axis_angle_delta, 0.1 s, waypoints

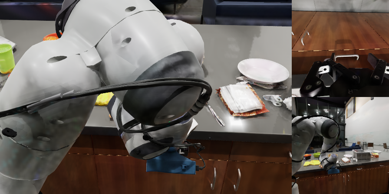R 473 36 -47, 28 33 -90, -64 76 8, 88. Camera -80 -388 688, 61 54 -58, 67 -74 0

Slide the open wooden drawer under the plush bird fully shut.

position: -1.5 -0.4 -0.3; rotation: 0.41 0.43 0.80 1.0; gripper: 8.8
